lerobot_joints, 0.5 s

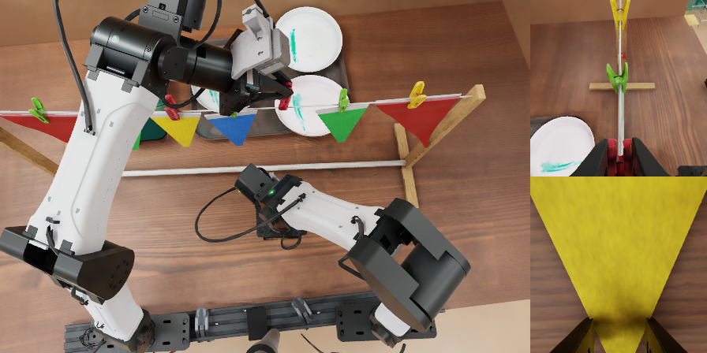R joints 45 104 55 -42 0 44, 205 -47 13, -1 0 -100, 0 -100 0, 28. L joints -25 111 127 -71 51 49, 348 -47 372, 1 -86 -51, -100 0 -1, 14. Camera 50 -6 853, 32 -2 -95, -5 -100 0
{"right_j1.pos": 44.6, "right_j2.pos": 104.1, "right_j3.pos": 55.3, "right_j4.pos": -41.7, "right_j5.pos": 0.4, "right_j6.pos": 44.3, "right_grip.pos": 30, "left_j1.pos": -24.6, "left_j2.pos": 111.1, "left_j3.pos": 126.8, "left_j4.pos": -70.8, "left_j5.pos": 50.8, "left_j6.pos": 49.3, "left_grip.pos": 15}

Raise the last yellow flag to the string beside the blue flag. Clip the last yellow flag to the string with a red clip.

{"right_j1.pos": 45.6, "right_j2.pos": 102.4, "right_j3.pos": 55.8, "right_j4.pos": -43.2, "right_j5.pos": 0.5, "right_j6.pos": 45.3, "right_grip.pos": 14, "left_j1.pos": -24.6, "left_j2.pos": 111.1, "left_j3.pos": 126.8, "left_j4.pos": -70.8, "left_j5.pos": 50.8, "left_j6.pos": 49.3, "left_grip.pos": 0}
